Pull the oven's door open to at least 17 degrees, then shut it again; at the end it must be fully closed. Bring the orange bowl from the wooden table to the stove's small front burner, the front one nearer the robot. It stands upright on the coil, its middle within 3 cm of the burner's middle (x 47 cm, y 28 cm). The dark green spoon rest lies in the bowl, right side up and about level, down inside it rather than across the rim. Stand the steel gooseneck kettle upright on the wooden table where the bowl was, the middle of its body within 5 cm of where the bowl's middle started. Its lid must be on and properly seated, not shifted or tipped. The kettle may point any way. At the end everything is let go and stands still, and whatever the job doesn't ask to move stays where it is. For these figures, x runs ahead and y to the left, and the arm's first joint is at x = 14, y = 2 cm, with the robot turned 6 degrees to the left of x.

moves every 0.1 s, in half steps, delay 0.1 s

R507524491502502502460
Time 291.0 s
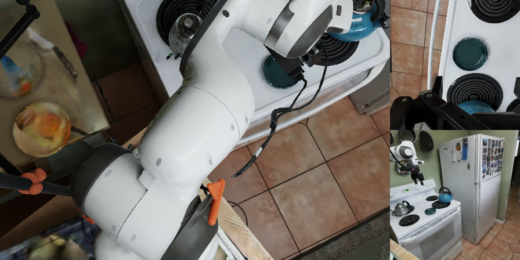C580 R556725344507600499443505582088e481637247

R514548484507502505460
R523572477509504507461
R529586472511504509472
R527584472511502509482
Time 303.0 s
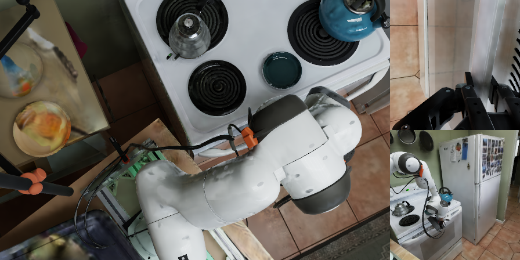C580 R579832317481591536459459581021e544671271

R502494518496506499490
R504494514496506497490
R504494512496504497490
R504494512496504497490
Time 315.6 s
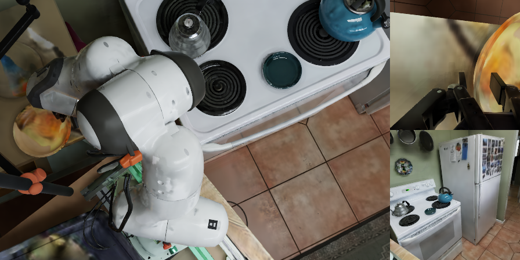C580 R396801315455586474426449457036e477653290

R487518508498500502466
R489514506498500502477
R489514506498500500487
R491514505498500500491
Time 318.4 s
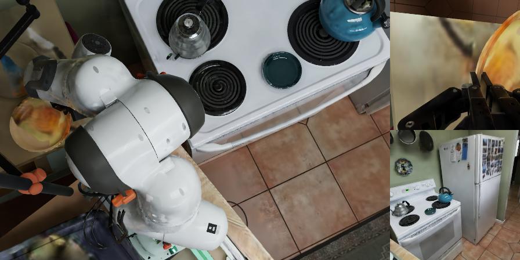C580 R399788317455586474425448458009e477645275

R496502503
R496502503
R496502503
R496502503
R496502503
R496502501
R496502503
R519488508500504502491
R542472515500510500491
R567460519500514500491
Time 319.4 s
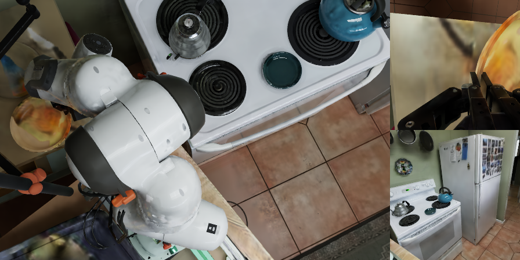C580 R400788318454585474425447460009e477644274

R587450517502514498491
R592452510503514494491
R601454501505514491491
R604458494505514491491
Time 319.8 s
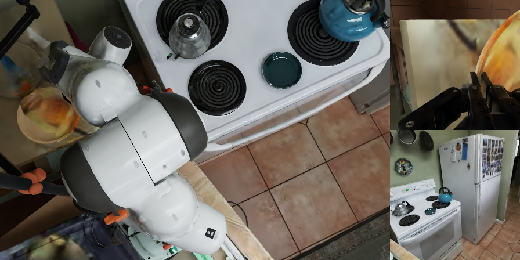C580 R408783321450583475424444467009e477642268

R604462492507514491491
R607468488505516491491
R607472484505516491491
R602476480505516493491
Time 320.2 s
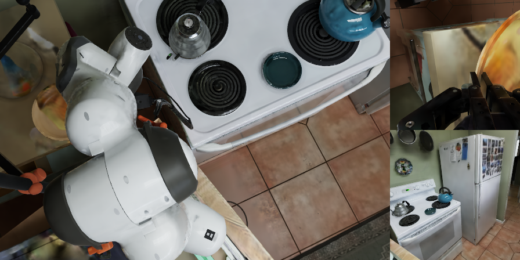C580 R423778321450584479420446474009e473639253

R604478480505516493491
R607480482503516494491
R603480482503516496491
R603482484503516496491
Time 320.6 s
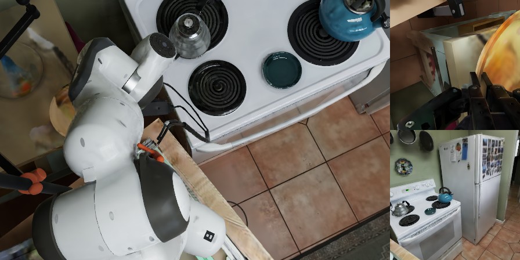C580 R437776320450585483417447481009e470639244

R607486484503516494491
R603488484501514492491
R607490484501514492491
R609492486501514492491
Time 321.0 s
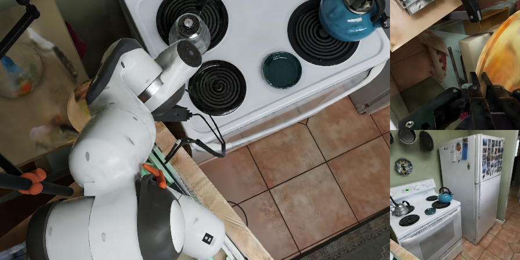C580 R450774320449585489415448489009e468639239

R605492486499514494491
R605496486499514494491
R605498488499514494491
R601498489499512494491
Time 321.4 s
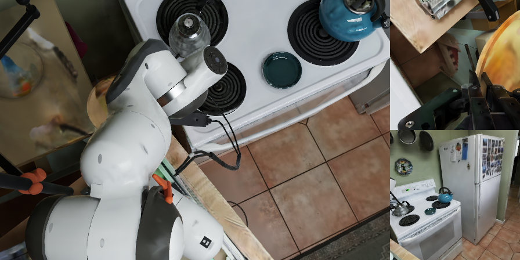C580 R463773320449586493414449496009e468639238

R602500493497512494491
R602502495497512494491
R596506497497512496491
R598508505497512496491
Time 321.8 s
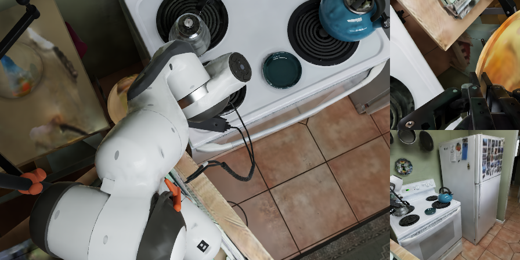C580 R477773319451587497413451504009e469639239

R600510511497514496491
R599512515497512496491
R604518521497512496491
R606522522497514496491
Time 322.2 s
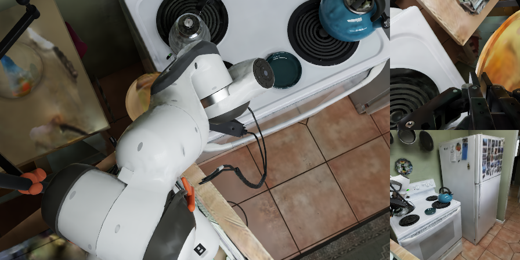C580 R492774320451587501414451513009e473638244

R604524525497512496491
R604526525497512496491
R607530528497512494491
R602530527497512494491
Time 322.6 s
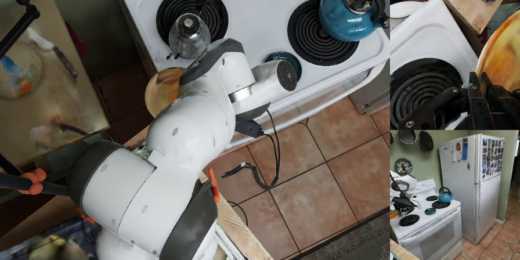C580 R505776323452587505415452520009e481638250

R603532529495514495491
R603536531495514495491
R601536531495514495491
R594548538493514495491
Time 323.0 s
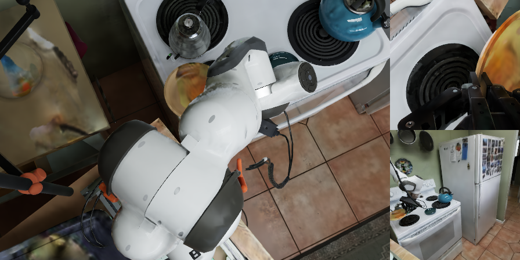C580 R518779326453588509416452526009e491639256

R587558545494512497491
R577562546494510497491
R560568543494508497491
R545566536494506497491
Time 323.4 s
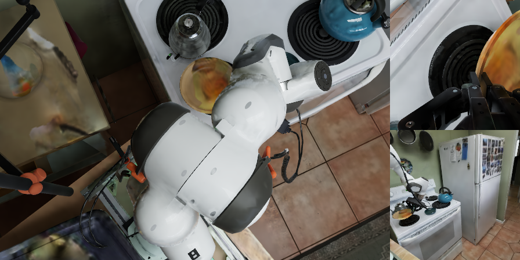C580 R529785332454588512418452531009e502642263

R532560530493504495491
R525548523493502495491
R520540517495500495491
R516534514495500493491
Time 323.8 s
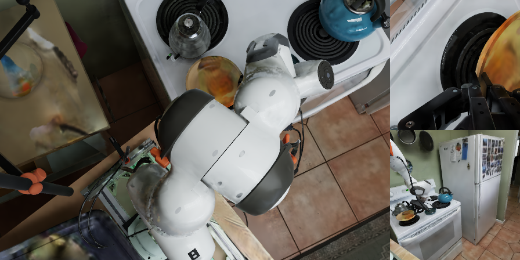C580 R532792335453587512419452533009e510646269

R513530510495500493491
R511530509495498493491
R509526509495498493491
R509526509497498492491
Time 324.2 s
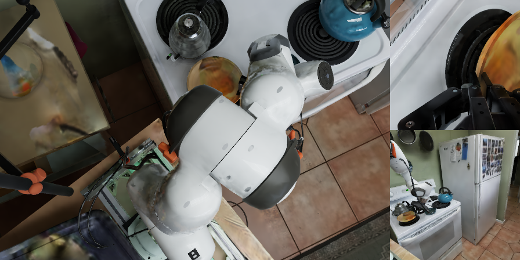C580 R533796336453587512419452534009e513647271

R509526509497498492491
R509522507497498492491
R509518507497498492525
R509514509497498492525
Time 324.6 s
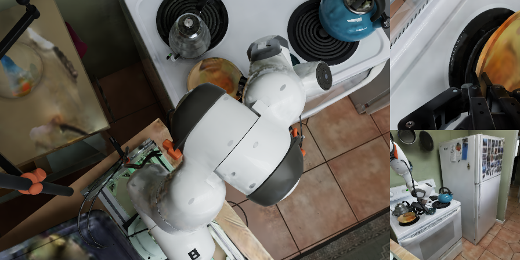C580 R533798336453587512419452534009e514648272

R507510509497498492525
R507512507497498494515
R507512507497498494506
R507510505497498494500
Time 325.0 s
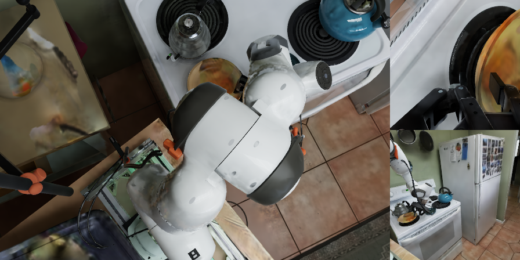C580 R533798337454588512419453534034e515649272

R504508501
R504504499
hold
hold
